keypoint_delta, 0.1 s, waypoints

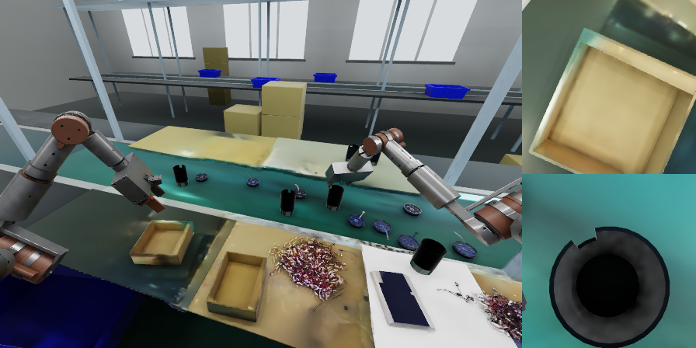R 324 499 739, -3 84 54, 100 -3 10, 71. L -319 416 523, 39 91 15, 36 0 -93, 72. Base. Camera 618, 0 52 85, 100 0 0

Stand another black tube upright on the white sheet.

R501517501497502498506501497 L500500499500500502500499502 B500500499
